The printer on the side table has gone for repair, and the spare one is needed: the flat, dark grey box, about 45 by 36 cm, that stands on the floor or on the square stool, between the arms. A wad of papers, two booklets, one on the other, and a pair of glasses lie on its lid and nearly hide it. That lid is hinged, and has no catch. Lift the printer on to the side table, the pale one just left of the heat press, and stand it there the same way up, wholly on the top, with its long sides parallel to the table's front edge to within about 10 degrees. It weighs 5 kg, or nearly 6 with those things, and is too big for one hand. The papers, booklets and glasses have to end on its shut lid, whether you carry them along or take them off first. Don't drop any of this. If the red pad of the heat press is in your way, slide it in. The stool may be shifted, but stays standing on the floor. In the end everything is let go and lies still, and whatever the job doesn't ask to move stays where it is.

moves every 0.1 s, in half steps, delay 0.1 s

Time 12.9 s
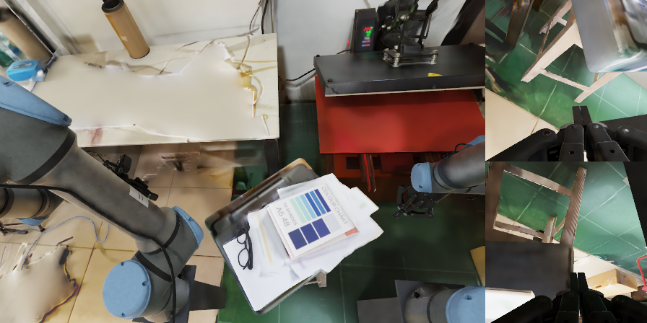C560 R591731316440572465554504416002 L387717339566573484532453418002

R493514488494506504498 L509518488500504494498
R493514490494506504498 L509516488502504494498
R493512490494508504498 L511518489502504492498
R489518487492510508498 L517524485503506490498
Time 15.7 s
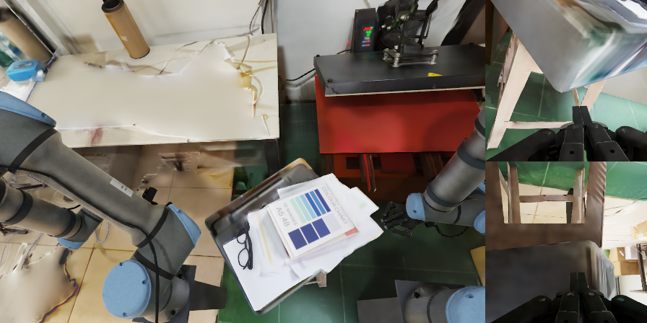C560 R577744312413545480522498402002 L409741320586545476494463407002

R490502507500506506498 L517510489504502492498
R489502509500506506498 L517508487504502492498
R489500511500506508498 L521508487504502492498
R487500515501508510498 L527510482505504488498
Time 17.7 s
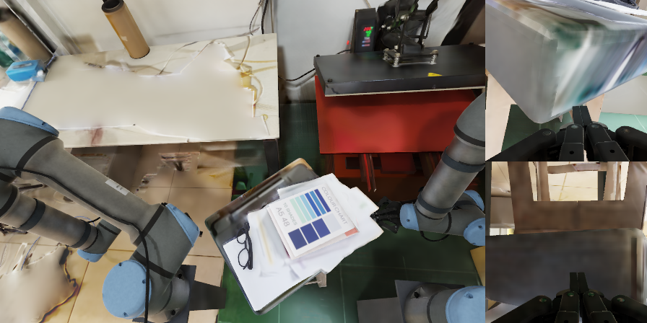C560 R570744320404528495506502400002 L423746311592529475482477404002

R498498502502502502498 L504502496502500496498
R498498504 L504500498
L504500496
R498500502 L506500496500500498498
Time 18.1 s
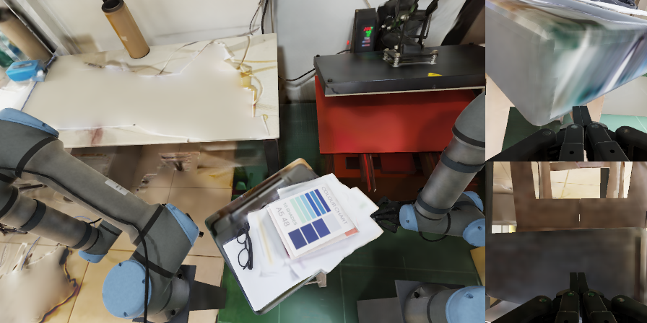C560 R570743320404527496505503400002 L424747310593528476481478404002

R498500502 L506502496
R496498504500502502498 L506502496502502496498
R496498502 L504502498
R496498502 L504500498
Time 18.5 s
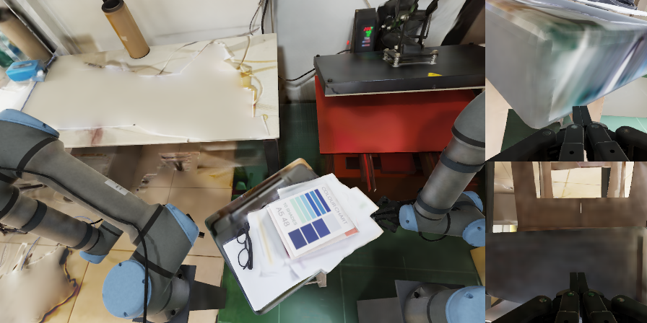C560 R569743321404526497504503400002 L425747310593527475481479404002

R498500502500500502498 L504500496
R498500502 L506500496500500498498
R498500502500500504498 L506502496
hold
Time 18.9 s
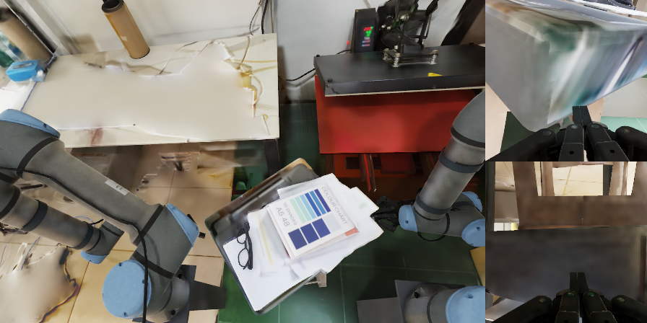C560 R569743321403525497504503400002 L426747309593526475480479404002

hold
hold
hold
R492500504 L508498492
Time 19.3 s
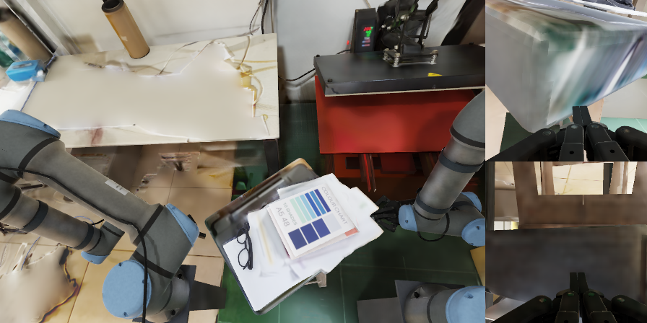C560 R569743321403524497503503400002 L426747309593526475480479404002

R484500507 L517498485
R477500511 L525496477
R481502509 L521496479
R481502509 L521496479
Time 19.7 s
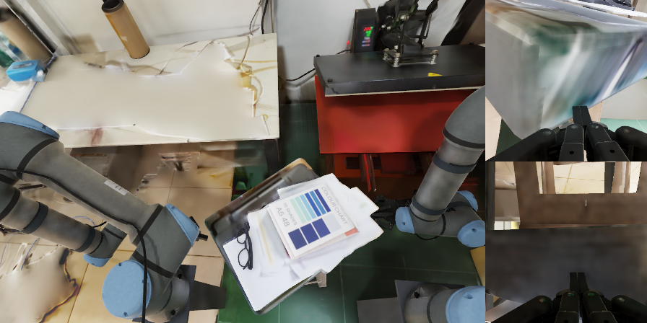C560 R566743323403524497504503400002 L429747307593526475480479404002

R479502509 L521496479
R477500511 L525496477
R481500509 L521496479
R490500501 L512498493
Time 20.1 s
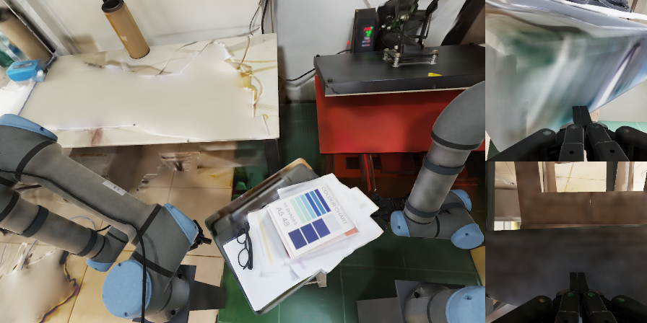C560 R563743324403524497503503400002 L433746303593526475480479404002

R496500492 L502500506
R501500486 L497500516
R501500486 L497500518
R501500486 L497500516
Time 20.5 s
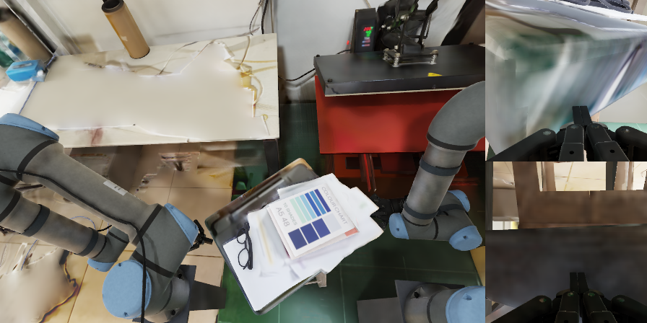C560 R562743323403524497504503400002 L434746304593526475480479404002

R501500486 L497500516
R501500484 L497500516
R501500484500498500498 L497500518502500500498
R501500484500494500498 L497500518
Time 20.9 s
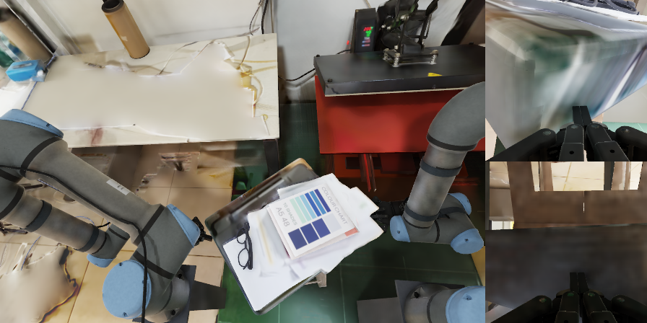C560 R562743320403524497504503400002 L433746307593526475480479404001

R501498484500494502498 L497500522
R501498484500492502498 L497500524504500500499
R499498480498494502499 L498500528
R497498478498492500499 L498500532
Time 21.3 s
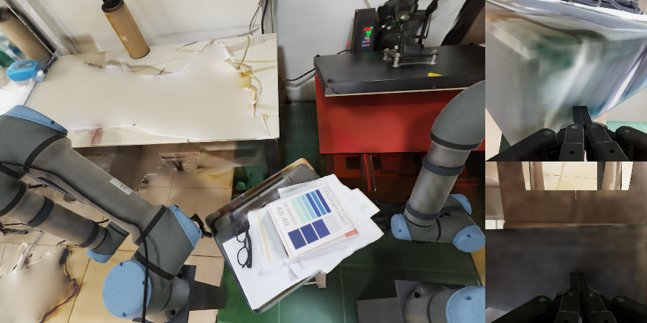C560 R562743317403523493508502400002 L433746310593526475480481404001

R498498474498492502499 L500498532502498498499
R500500500500500500499 L500500500500500500499
R500500500500500500499 L500500500
R501500516 L500498468
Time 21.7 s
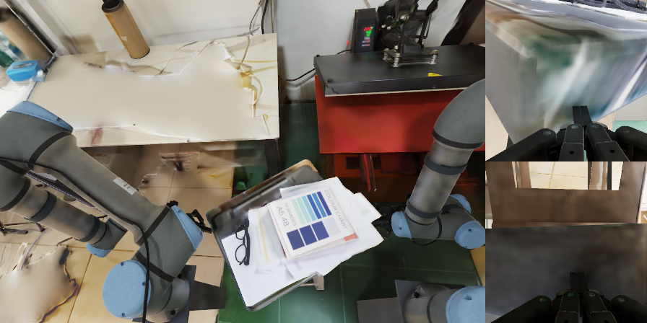C560 R562743315403523490510501401002 L432746313594526476480482404002

R500500504 L503500478
R499498510 L500500492
hold
hold
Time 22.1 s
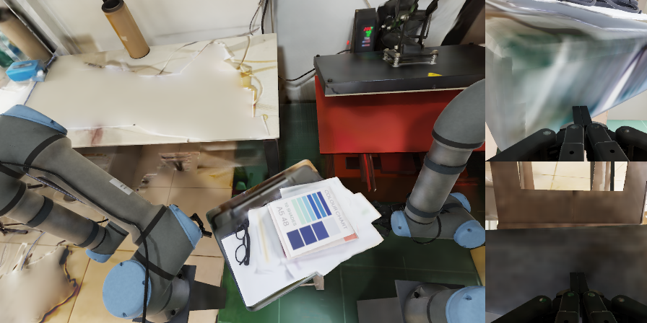C560 R562744316403523490510501401002 L433746310593526475480482404002

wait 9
L502500502
R502500500 L504500502
L506500502
L506500502
R500500498500498498498 L504500504
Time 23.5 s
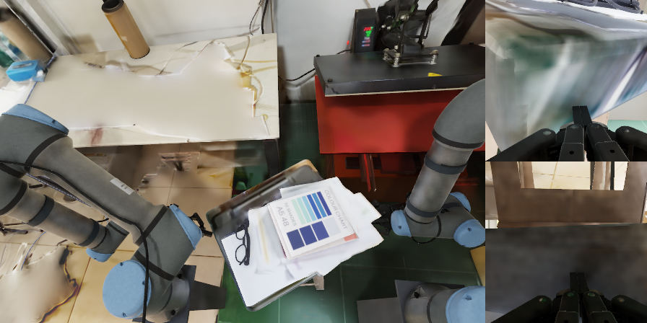C560 R562743316403523490511501401002 L433746310593526475480482404002

R500500494500496496498 L502498506
R501500490500494494498 L500498508
R501500488498494494498 L497498510
R499498488498494494498 L497498512500498500498
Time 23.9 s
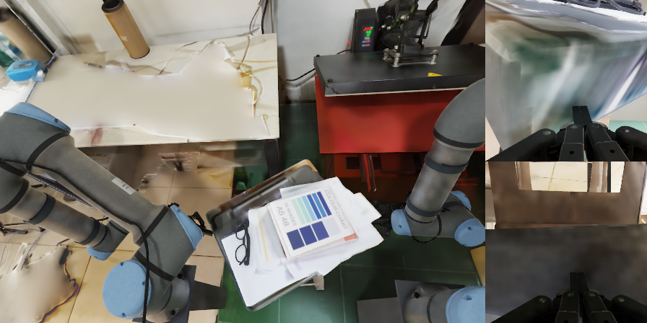C560 R562743315404526488513502401002 L434745311593526475480482404002

R499498486498492494498 L497498514
R499498486500492494498 L499498516
R499498486500492496498 L499498516
R499498490 L499498512
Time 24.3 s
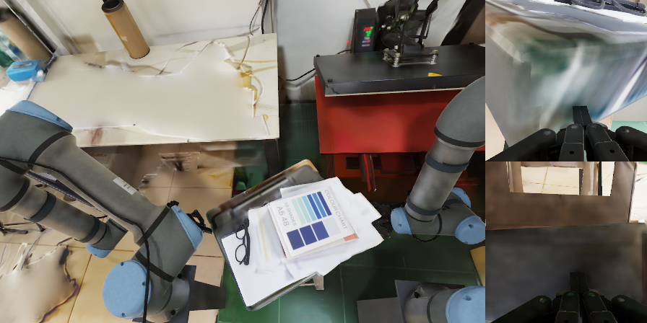C560 R562743313406529484517501402002 L433745314593526476480482404001

R499498490500496498498 L499498510
R499498490 L499498510
R499498488500496498499 L499498512
R499498488498496498498 L499498510
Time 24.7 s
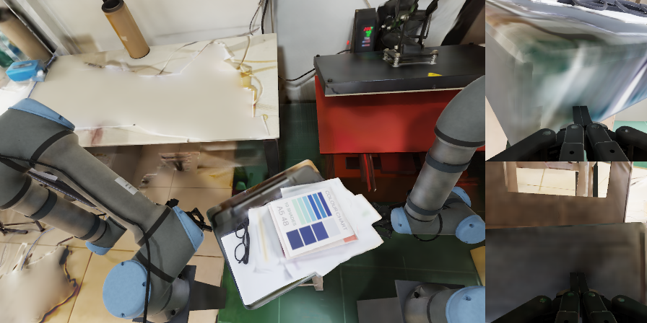C560 R562743312407531482519501402002 L433745315593526476480482404001

R499498490 L500498508
R499498490498496498499 L500498508500498500499
R498498492 L500498508
R498500492 L502498506
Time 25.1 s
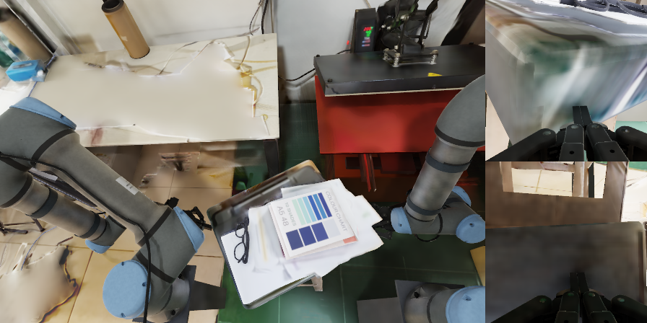C560 R562743311407532480521500402002 L433745316594526476481482404001

R498500492 L502500506
R498500492500498500498 L502500506
R499500490 L502498508
R496500492498496498498 L500498506
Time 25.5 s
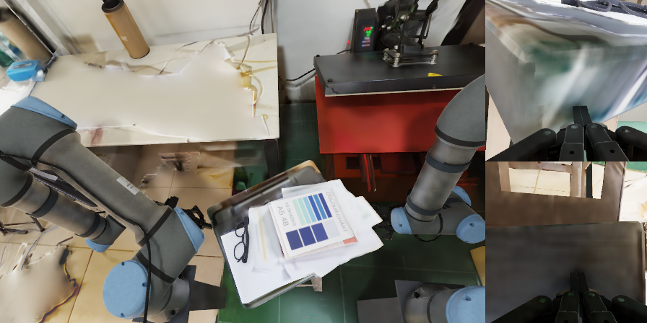C560 R562743310408532479522500402002 L433745317594526476481481404001

R497498490 L500498506
R498498492 L502498504
R500500500 L500500500
R500500500
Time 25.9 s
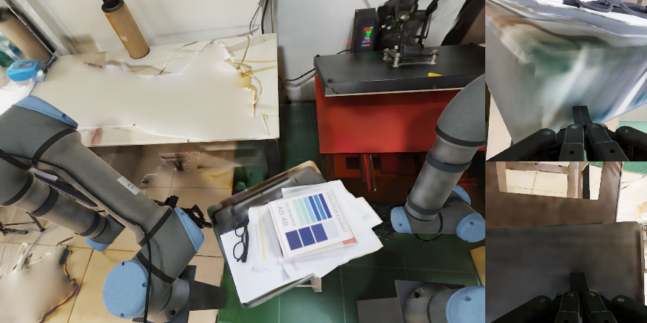C560 R562742309408533478523500403002 L433745318594526476481482404001

R502502504
hold
hold
hold
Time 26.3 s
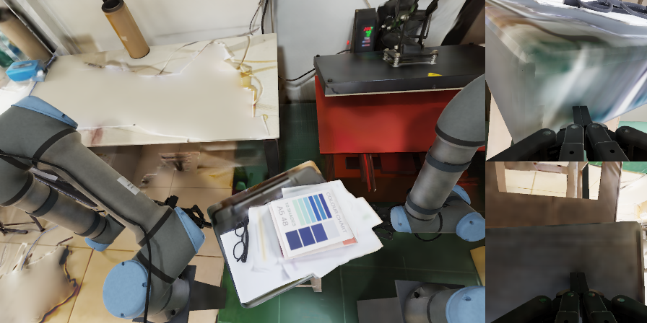C560 R562743309408533477524499403002 L433745318594526477481482404002

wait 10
R498498498502502500498
L500498500
R498498496 L500498502
R498498496 L500498504
R498498494498498500498 L500500506
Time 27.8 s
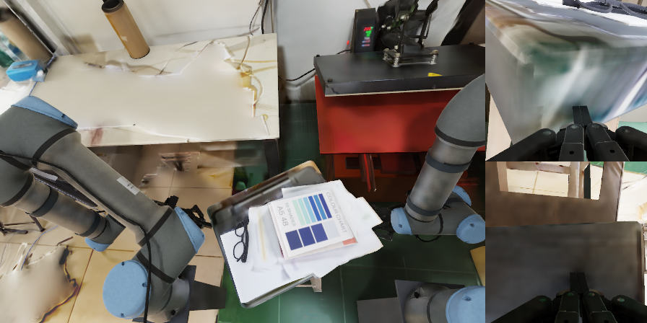C560 R562742309408533479523500403002 L433744318594526477481481404002

R498498494 L500500508
R498500492 L500500508
R498498494500498500499 L500498508
R498498494 L500498508
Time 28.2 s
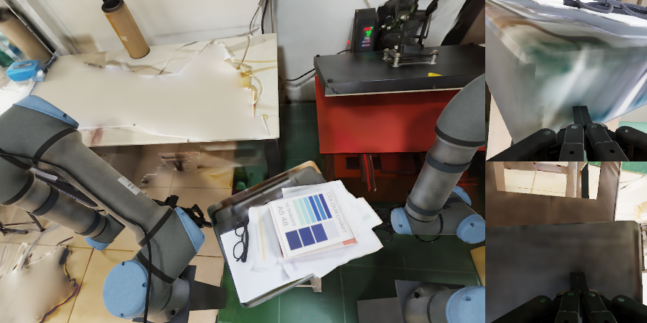C560 R562742308408533478524500403002 L433744319594526476481481404001

R498498494 L500498508
R498498494 L502498508
R496498494500498500498 L502498508
R498498494 L500498506
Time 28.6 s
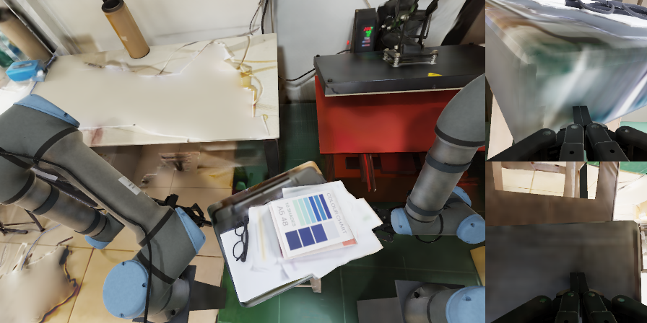C560 R562742308408533477524500403002 L433744320594526476481482404001

R496500496 L500498506500498502499
R500500500 L500500500500500500499
R500500500
R507498510 L501502488
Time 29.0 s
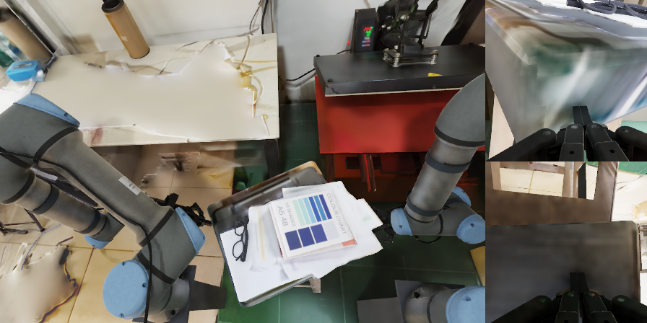C560 R562742307408533477525500403002 L433744320593527477481481404002

R505496512 L503504490
R504498508 L502502492
hold
hold
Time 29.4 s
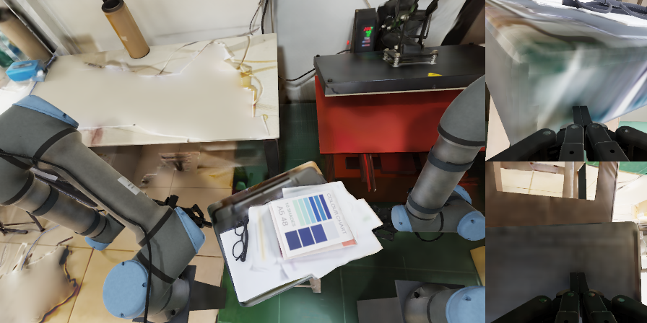C560 R563742308408533476525500403002 L433744319594526476481482404002

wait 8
R510498507500504500498
R519498513500508498498
R519498513500506498498
R519498513500506498498
R521496513500506500498
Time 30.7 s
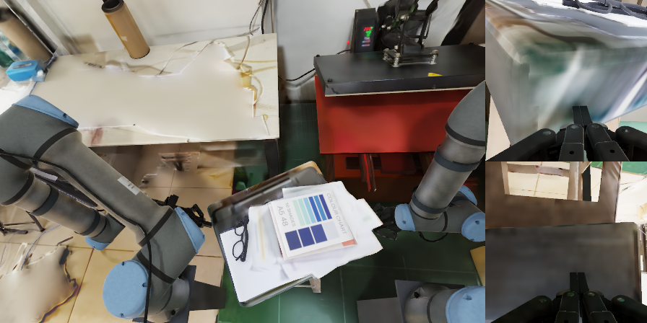C560 R565742310408533479522500402002 L433744319594526476481482404002

R529496518500508500498
R529496520500508500498
R519498513
R519496513500504498498
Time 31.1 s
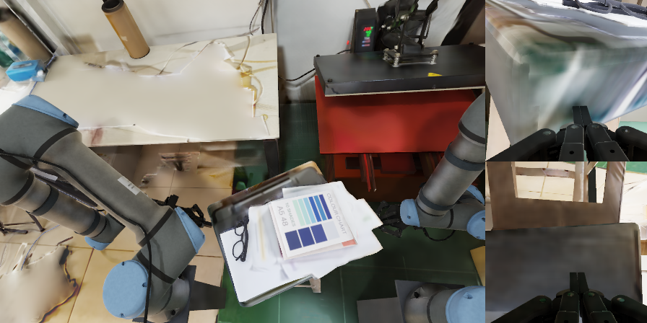C560 R570741313407533484517499401002 L433744319594526476481482404002

R521496515500504498498
R529492522502506498498
R527494520502506500498
R517494513
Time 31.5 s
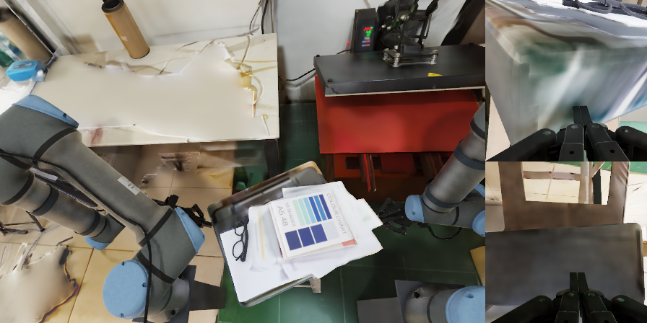C560 R574740315407534487514500401002 L433744319594526476481482404002

R517494515500504500498
R517490517
R523488523500504498498
R523486521500504498498
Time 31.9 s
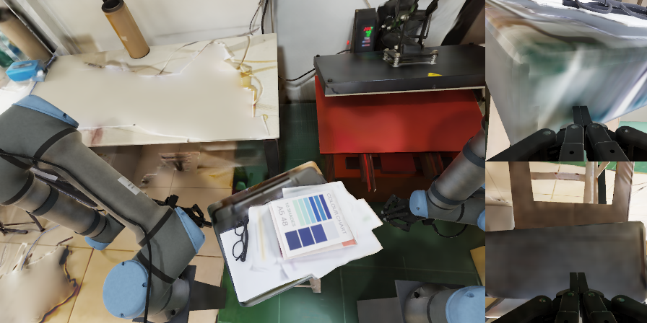C560 R577738318407534489512500401002 L433744319594526476481482404002

R515492515
R511486515
R507482516
R509476523500500502498
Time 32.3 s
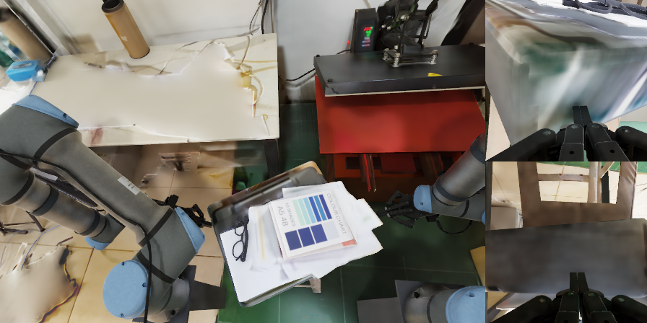C560 R580736321407535490510500401002 L433744319594526476481482404002

R509476523
R505484516
R495484512
R487484511500500502498
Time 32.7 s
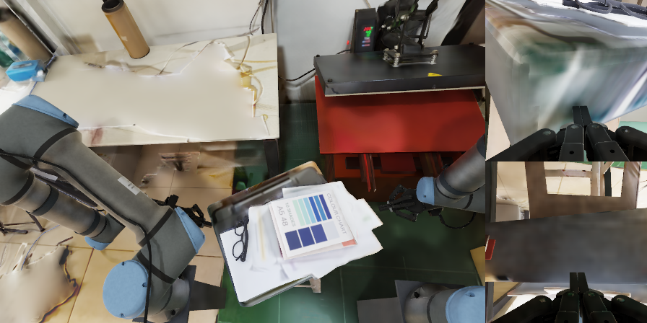C560 R581732325407534490510500401002 L433744319594526476481482404002

R481476513
R481476513
R478484507
R476492503500500502498
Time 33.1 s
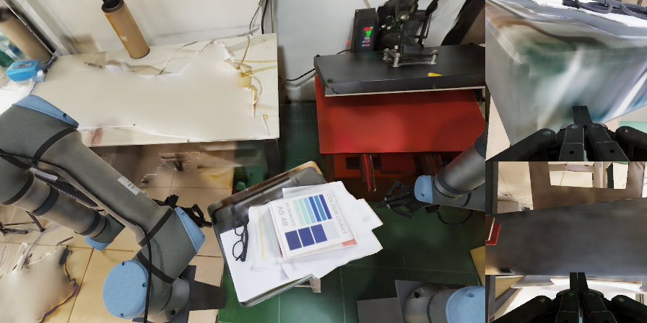C560 R578729327406534490510500401002 L433744319594526476481482404002

R478496499
R480498497
R480500493
R482502493
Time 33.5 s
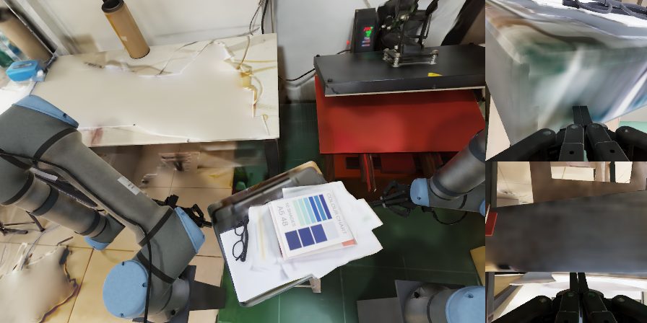C560 R574728327406533490510500401002 L433744319594526476481482404002

R484502493
R486502493
R484502493
R486502493
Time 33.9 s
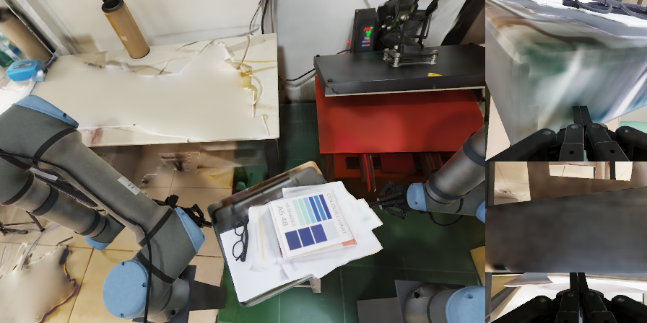C560 R571728326406533491510500401002 L433744319594526476481482404002

R488502495
R490502493
R490502495
R490502493
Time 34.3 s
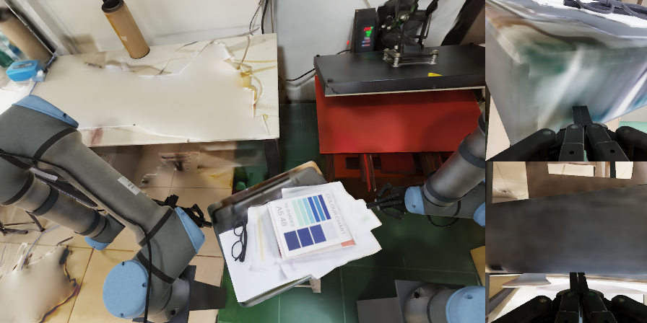C560 R570728325406533491510500401002 L433744319594526476481482404002

R492502496
R492502496
R494502498
R494502496
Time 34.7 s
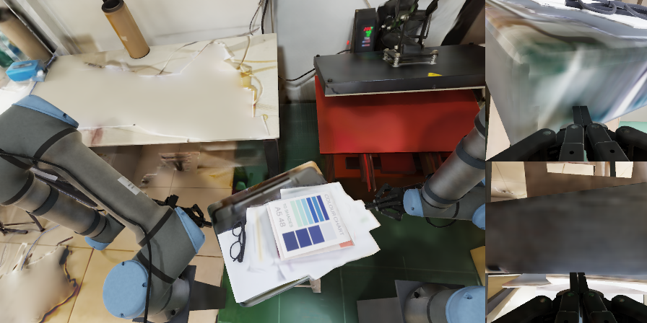C560 R568728324406533491510500401002 L433744319594526476481482404002

R494502496
R494502496
R492502496
R494502496
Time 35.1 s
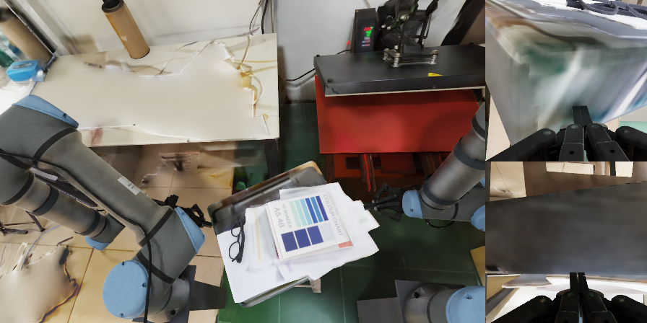C560 R567728324406533491510500401002 L433744319594526476481482404002

R492502496
R494502496
R492502496
R494502496
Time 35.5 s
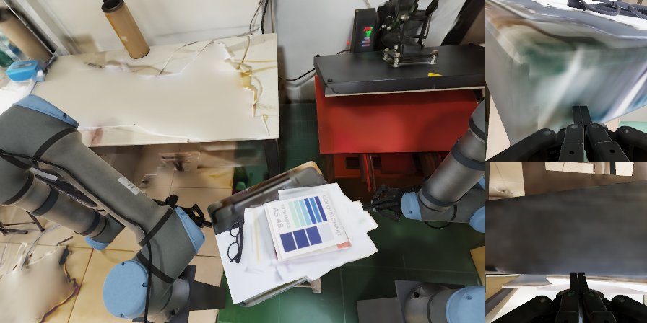C560 R566728324406533491510500401002 L433744319594526476481482404002

R494502498
R496502498
hold
hold
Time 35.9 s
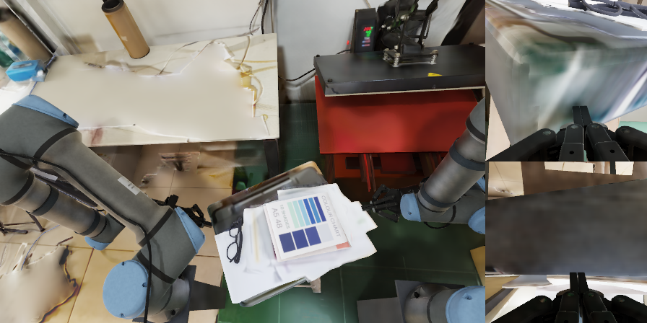C560 R566728323406533491510500401002 L433744319594526476481482404002

hold
R494500496
R486500493
R486500493
R488500495
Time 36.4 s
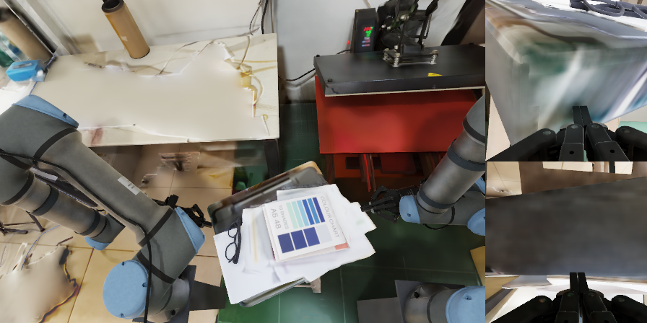C560 R564728323406533490510500401002 L433744319594526476481482404002

R504500500 L492502498502496500498
R512500501 L486504493502492498498
R526504504 L483510491504488496514
R530504502 L486516491504486496513
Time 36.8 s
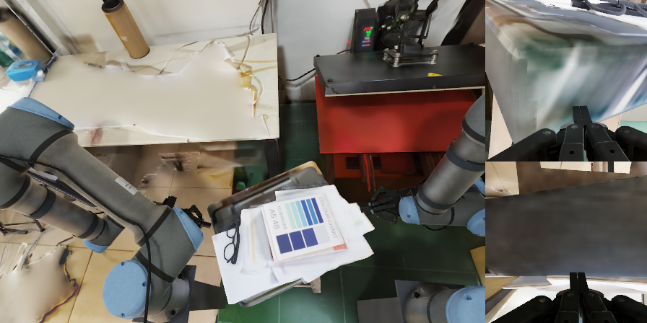C560 R565728322406533490510499401002 L431745318594526480484483403002

R532506504 L490518493504486496513
R528510498 L494516494502488496515
R526516494502498500498 L498514494502490496514
R525518489 L500514496504492498513
